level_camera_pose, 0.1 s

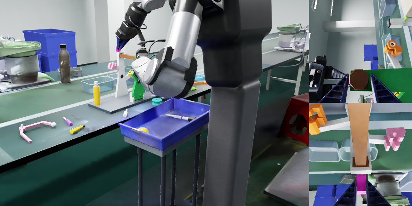R -171 215 1434, -39 86 33, -66 -1 -75, 16. L -62 249 1340, -6 -1 100, 0 100 1, 38. Camera 473, 0 33 94, 100 -1 0
R457554609461586533434499425016 L485562585494499600500600501038

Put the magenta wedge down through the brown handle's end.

R457554609461586533434499425000 L485562585494499600499600501040
